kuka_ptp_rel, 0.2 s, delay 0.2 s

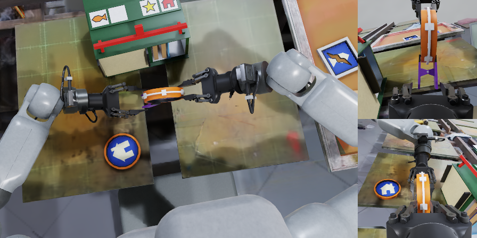R joints -3 19 -28 116 48 -26 -50, 420 -54 185, 16 79 -59, 98 -7 18, 27. L joints 14 -37 30 -88 -37 -6 60, 451 51 73, -2 -93 -38, -98 9 -16, 60. Camera 112 5 1153, 24 -4 -97, -18 -98 0

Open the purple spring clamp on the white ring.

R: GRIP(0.0)
L: PTP_REL {A1 0.07, A2 0.01, A3 -0.02, A4 -0.05, A5 0.02, A6 0.01, A7 -0.02}
L: GRIP(59.9)
